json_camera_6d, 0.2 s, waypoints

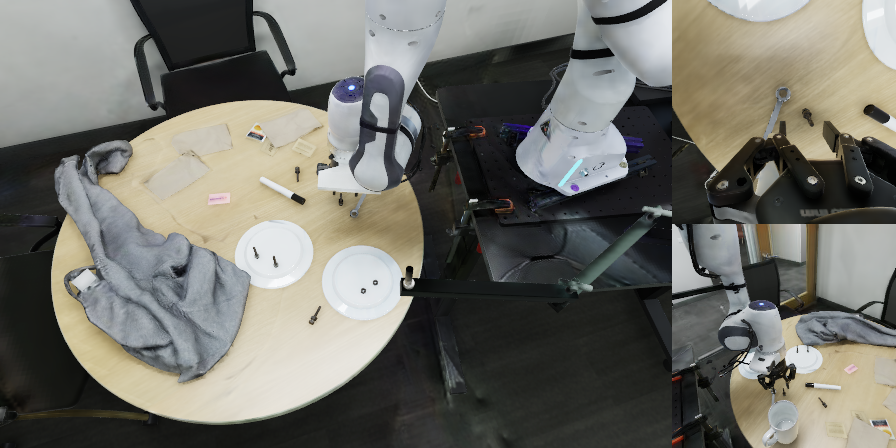R 23 -82 1075, -1 47 88, -100 -7 2, 51. Camera 925, 0 -53 -85
{"arm": {"position": [0.023, -0.082, 1.075], "rotation": [-0.072, 0.880, -0.470, -0.997, -0.069, 0.024], "gripper": 0.051}}

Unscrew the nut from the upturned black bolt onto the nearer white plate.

{"arm": {"position": [0.013, -0.074, 1.085], "rotation": [-0.084, 0.849, -0.522, -0.996, -0.069, 0.049], "gripper": 0.050}}
